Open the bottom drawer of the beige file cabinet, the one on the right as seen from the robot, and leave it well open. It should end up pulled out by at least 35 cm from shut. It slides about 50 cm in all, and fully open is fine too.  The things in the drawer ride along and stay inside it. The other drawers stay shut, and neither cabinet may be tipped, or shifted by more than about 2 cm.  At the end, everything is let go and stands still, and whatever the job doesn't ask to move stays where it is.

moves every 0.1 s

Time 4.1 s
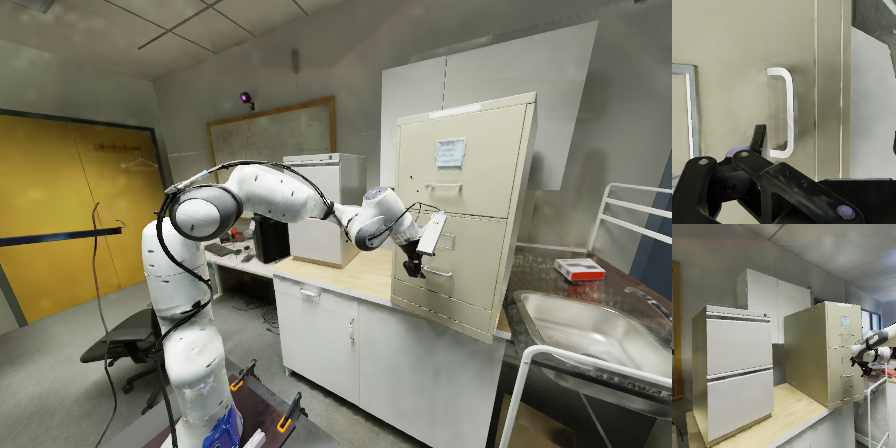C514 R580584419558577526446560441088e433519367

R517510520500500500460
R523513525500500500460
R526518523499500499460
R525520517499500499466
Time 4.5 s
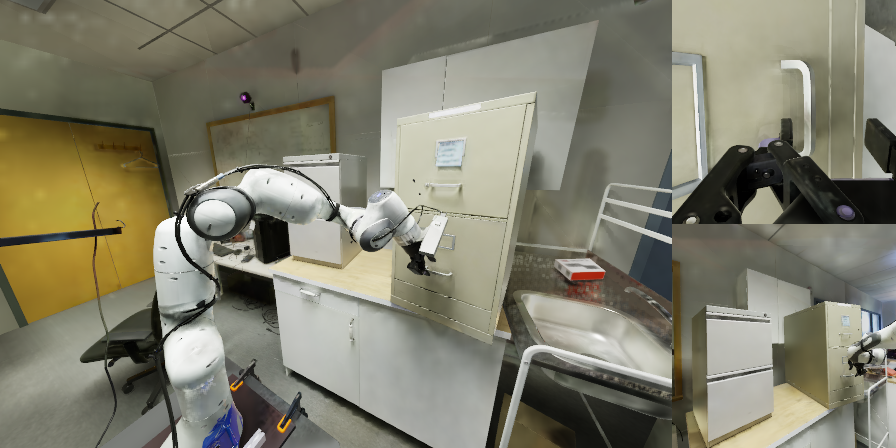C514 R584588425558577526446560441052e438521371

R522518512499500499476
R518514508499500500486
R515510506
R512506504
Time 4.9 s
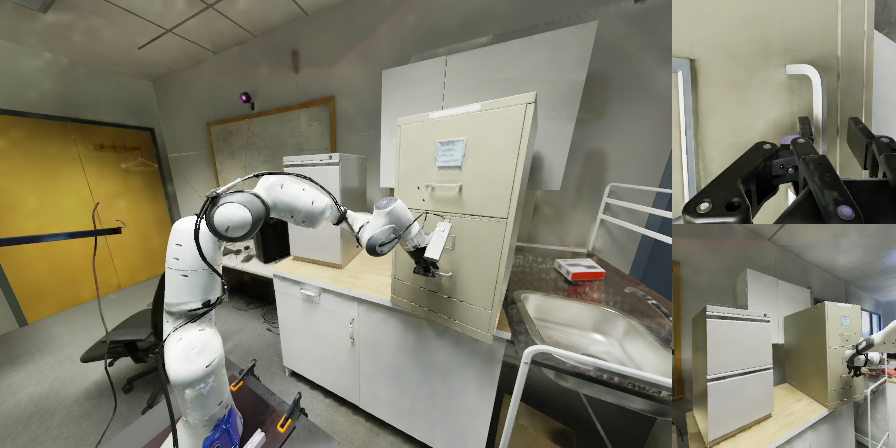C514 R589593428558577525446560441033e443524376

R510505504
R508505504
R507505504
R506504504
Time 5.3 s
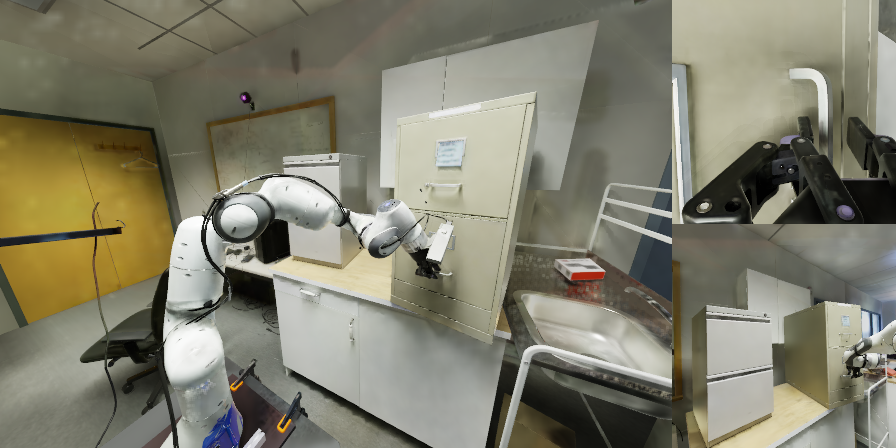C514 R591595429558578525446560441033e445525377

R506504503
R505502502500500499468
R503501501500500499468
R502500501500500500471
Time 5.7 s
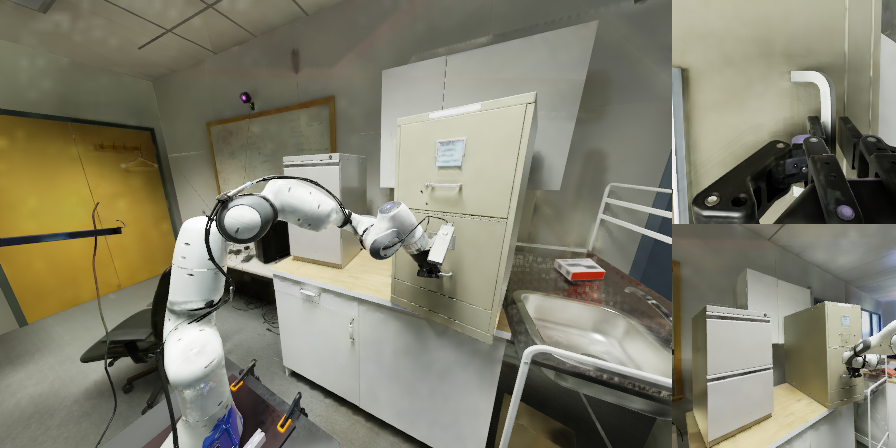C514 R592596429558577525446560441015e446526378

R501499501500500500482
R500499500500500500489
R500499500500500500489
R500499500500500500489
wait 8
R493500492
R485500484
R475500473
